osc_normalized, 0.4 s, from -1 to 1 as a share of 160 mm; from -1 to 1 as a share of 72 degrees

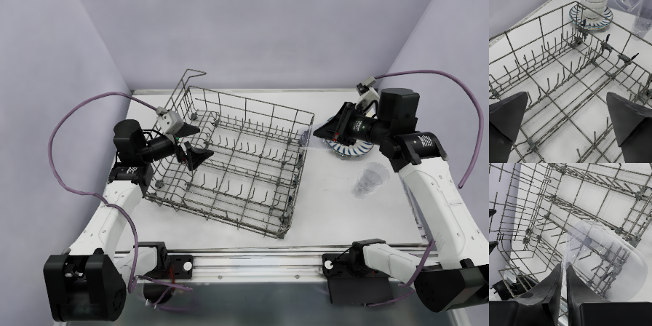R 303 -164 309, 66 58 -47, 18 -74 -65, 6. L 306 161 266, 49 -86 -9, -87 -50 3, 88. Camera -111 43 856, 50 0 -87, -1 -100 0

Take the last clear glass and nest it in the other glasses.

[-0.178, -0.617, -0.106, -0.417, 0.136, 0.088, 1.00, -0.002, -0.001, 0.003, 0.001, 0.002, -0.002, -1.00]
